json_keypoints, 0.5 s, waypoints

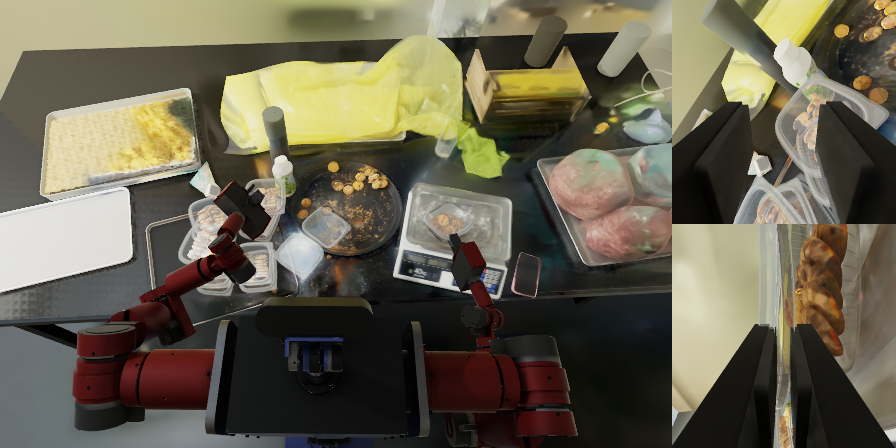R 465 -398 159, 96 24 -14, -14 -3 -99, 6. L 542 215 295, 84 -12 -53, -47 -65 -60, 31. Camera -106 -25 1313, 47 0 -88, 1 -100 0
{"right": {"points": [349.8, -426.4, 176.3, 466.9, -397.5, 172.3, 463.3, -398.2, 146.6]}, "left": {"points": [441.1, 229.7, 358.3, 529.9, 198.4, 279.7, 553.8, 231.5, 310.2]}}

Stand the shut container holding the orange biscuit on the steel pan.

{"right": {"points": [349.7, -426.6, 174.6, 466.4, -397.6, 167.3, 463.6, -398.2, 147.5]}, "left": {"points": [440.0, 228.6, 357.8, 529.6, 198.2, 279.9, 552.6, 230.1, 309.4]}}
